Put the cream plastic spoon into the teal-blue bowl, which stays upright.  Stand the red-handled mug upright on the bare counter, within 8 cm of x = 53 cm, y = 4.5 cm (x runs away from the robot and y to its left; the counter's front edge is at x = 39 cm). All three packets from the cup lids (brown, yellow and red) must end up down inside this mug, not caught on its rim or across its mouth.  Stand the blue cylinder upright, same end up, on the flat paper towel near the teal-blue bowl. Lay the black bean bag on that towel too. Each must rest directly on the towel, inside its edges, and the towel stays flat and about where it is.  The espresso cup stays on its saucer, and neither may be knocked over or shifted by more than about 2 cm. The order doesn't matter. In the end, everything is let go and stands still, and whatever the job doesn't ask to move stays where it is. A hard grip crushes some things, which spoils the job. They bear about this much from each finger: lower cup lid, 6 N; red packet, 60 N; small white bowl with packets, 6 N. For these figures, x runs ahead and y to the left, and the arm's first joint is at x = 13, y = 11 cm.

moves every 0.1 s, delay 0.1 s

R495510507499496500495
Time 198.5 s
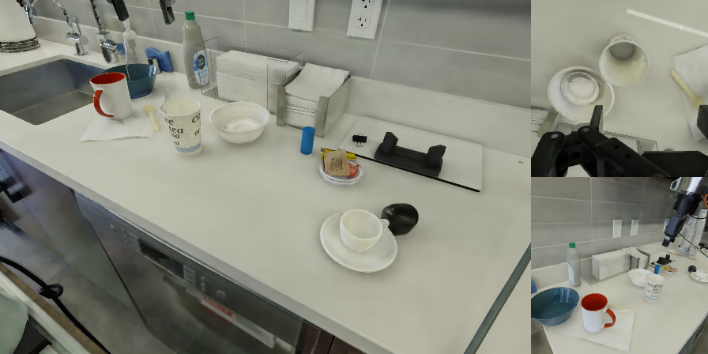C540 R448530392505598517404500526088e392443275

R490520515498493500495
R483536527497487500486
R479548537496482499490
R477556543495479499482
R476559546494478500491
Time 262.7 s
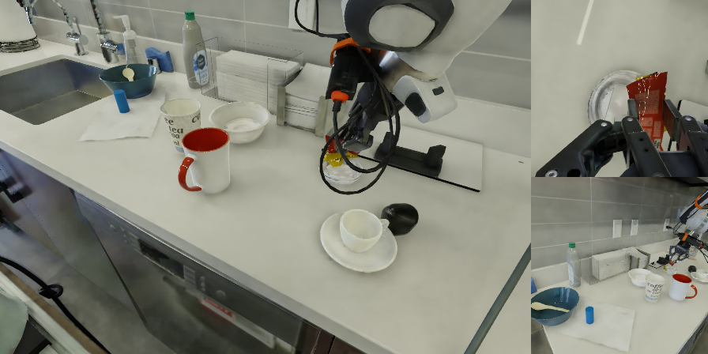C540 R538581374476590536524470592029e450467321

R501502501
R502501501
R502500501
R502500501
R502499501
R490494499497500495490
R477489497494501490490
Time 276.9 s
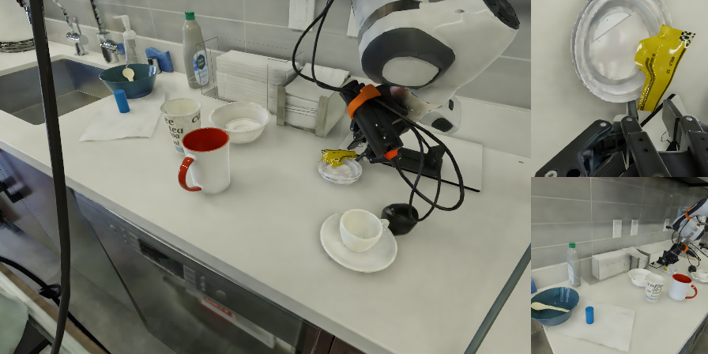C540 R550593384479589541460454579030e460482325

hold
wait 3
R501499500500500500469
R501500500500500500469
R501499500500500500471
R500499500500500500481
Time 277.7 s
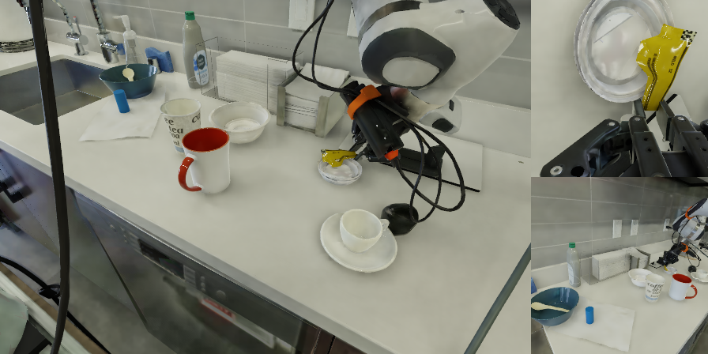C540 R550593384479589540460454579016e460482325

R500499500500500500484
R500500500500500500484
R501491501500500500484
R502483501
R502475501
R501470501
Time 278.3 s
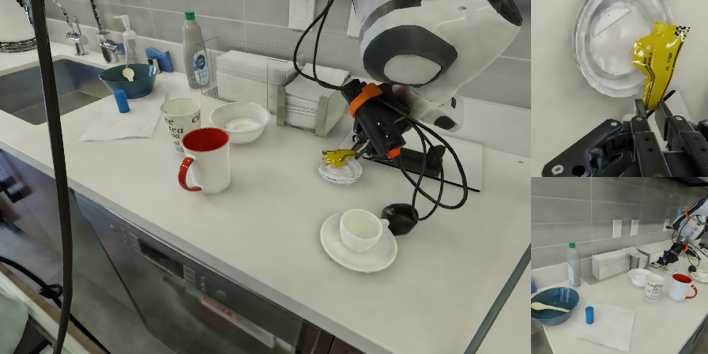C540 R551592384480589541459455579016e460482325

R498466500
R496465499
R494473497498501503490
R493482496497501503490
R492491495497501503490
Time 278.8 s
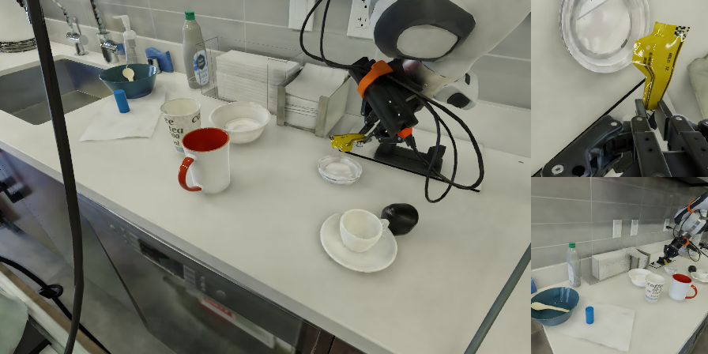C540 R553582386481588543458453578016e459480324

R492495495497501503490
R492496495497501503490
R492496495497501503490
R493495496497501503490
R494495497
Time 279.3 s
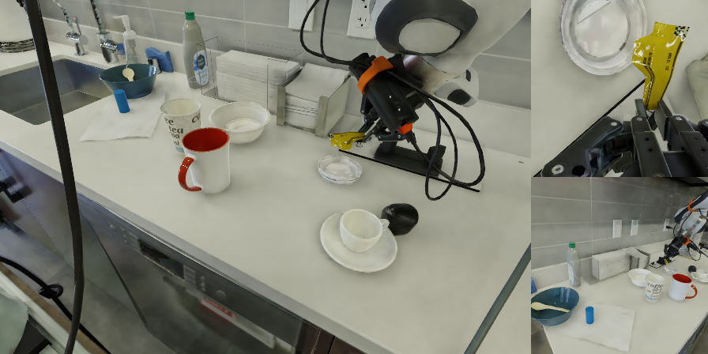C540 R552581385480589541459454579016e459479324

R496496498
R498498499
hold
R499502500
R499502500
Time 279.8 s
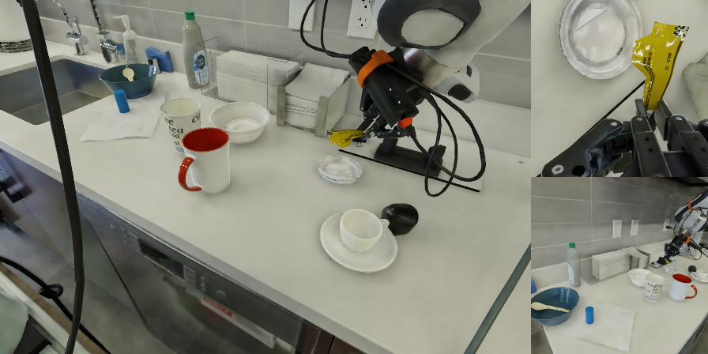C540 R551580384479589540460455580016e458478324

hold
hold
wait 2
R489494498499502495490
R477488495497504491490
R459478490495507485490
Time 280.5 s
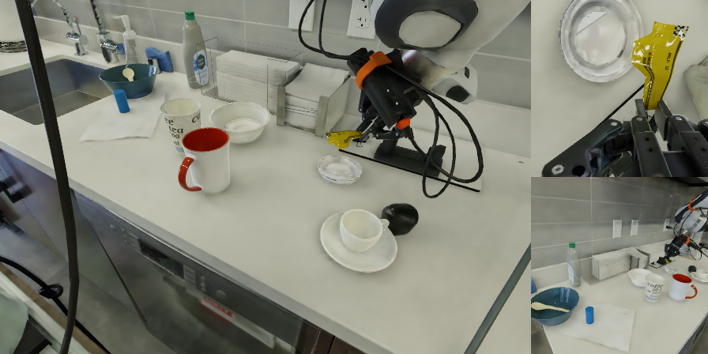C540 R550580384481590539460456581016e453474323

R443469485492509481490
R430462479491510479490
R422459475491511478490
R418460473492511477490
R421462471493511478490
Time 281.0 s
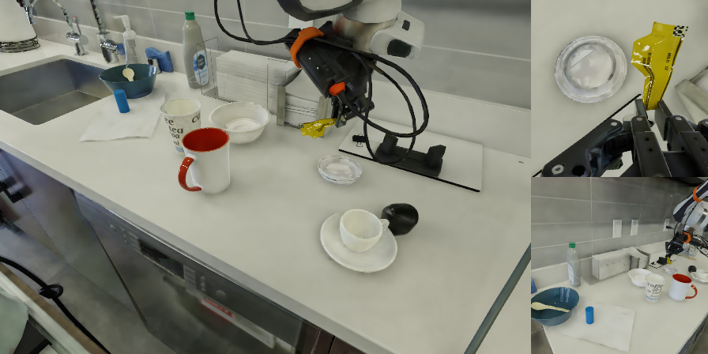C540 R534570382507596529460476589016e434456319

R440472478497508484490
R448475481499507487490
R464479484500506489490
R466477485499507487490
R471479489500506488490
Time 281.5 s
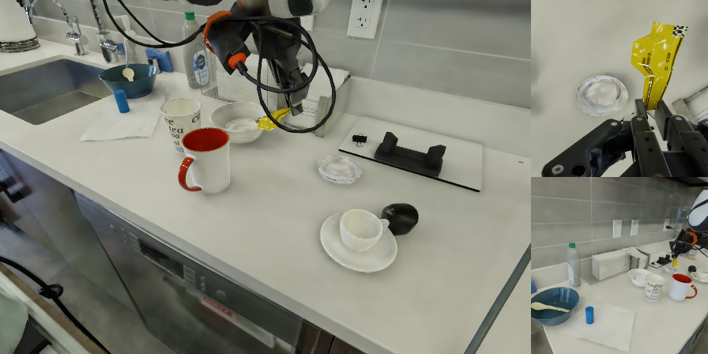C540 R513561375529594518465493593016e414444300

R462474490499507486490
R472478491500506489490
R464472487498508485490
R454475481495510483490
R443477477493512479490
